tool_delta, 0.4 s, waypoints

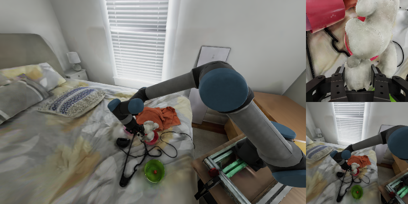R -71 594 467, 46 89 1, 87 -45 -22, 39. Camera 696, 2 57 82, 100 -3 0

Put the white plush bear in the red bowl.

R498521511494497506461
